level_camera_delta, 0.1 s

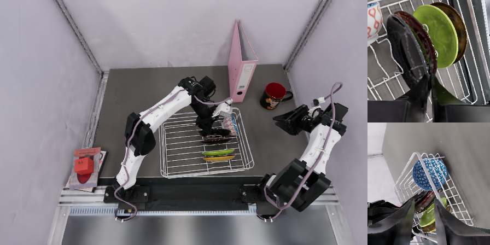R 371 745 416, -37 59 72, 49 78 -38, 30. L 87 780 387, 57 70 -42, -29 -31 -91, 6. Camera 964, -3 88 48, 100 3 0

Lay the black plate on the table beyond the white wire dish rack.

R486473478500529526501 L496443488503502489494
